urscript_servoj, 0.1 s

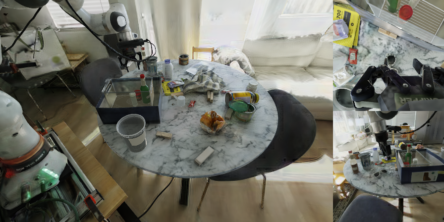R joints 21 32 -1 -95 -9 120 -39, 617 199 131, -7 -18 -98, -90 44 -1, 64. Camera 125 -572 576, 52 52 -68, 67 -74 -6
servoj([0.3677, 0.5580, -0.0118, -1.6565, -0.1571, 2.1027, -0.6796])
rq_move(62)

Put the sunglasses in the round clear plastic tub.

servoj([0.4173, 0.7163, -0.0103, -1.4522, -0.2106, 2.0227, -0.6759])
